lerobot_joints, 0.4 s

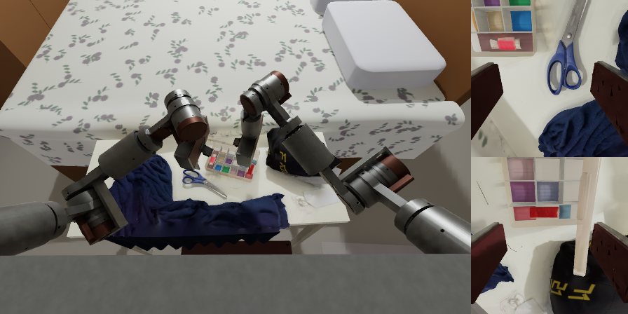R joints 145 -102 -128 -62 19 108 -33, 482 -49 142, 13 -4 -99, 95 -29 14, 61. L joints -118 -96 148 -94 -19 111 43, 460 127 149, 7 -2 -100, -96 29 -7, 60. Torso joints 112. Base. Head 0 60. Camera 66 0 827, 51 0 -86, 0 -100 0
{"right_j1.pos": 145.5, "right_j2.pos": -102.4, "right_j3.pos": -127.6, "right_j4.pos": -62.1, "right_j5.pos": 18.8, "right_j6.pos": 108.5, "right_j7.pos": -33.0, "right_grip.pos": 72, "left_j1.pos": -118.2, "left_j2.pos": -96.3, "left_j3.pos": 147.6, "left_j4.pos": -94.3, "left_j5.pos": -18.9, "left_j6.pos": 110.8, "left_j7.pos": 43.3, "left_grip.pos": 71, "t1.pos": 112.0, "forward.pos": 0.0, "left.pos": 0.0, "turn_left.pos": 0.0, "pan.pos": 0.0, "tilt.pos": 60.1}

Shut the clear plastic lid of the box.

{"right_j1.pos": 143.4, "right_j2.pos": -102.4, "right_j3.pos": -130.3, "right_j4.pos": -64.0, "right_j5.pos": 19.5, "right_j6.pos": 108.1, "right_j7.pos": -30.3, "right_grip.pos": 71, "left_j1.pos": -118.2, "left_j2.pos": -96.3, "left_j3.pos": 147.6, "left_j4.pos": -94.3, "left_j5.pos": -18.9, "left_j6.pos": 110.8, "left_j7.pos": 43.3, "left_grip.pos": 72, "t1.pos": 112.0, "forward.pos": 0.0, "left.pos": 0.0, "turn_left.pos": 0.0, "pan.pos": 0.0, "tilt.pos": 60.0}
